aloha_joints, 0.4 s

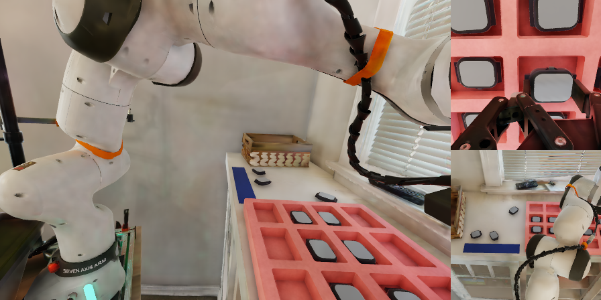R joints -32 22 -19 -87 7 110 -31, 447 -501 58, 0 -1 -100, 38 93 -1, 52. Camera 150 -474 286, 39 89 -26, 92 -38 7
[-0.567, 0.388, -0.335, -1.527, 0.130, 1.914, -0.542, 0.59]

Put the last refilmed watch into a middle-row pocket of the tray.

[-0.567, 0.393, -0.333, -1.537, 0.132, 1.923, -0.542, 0.13]
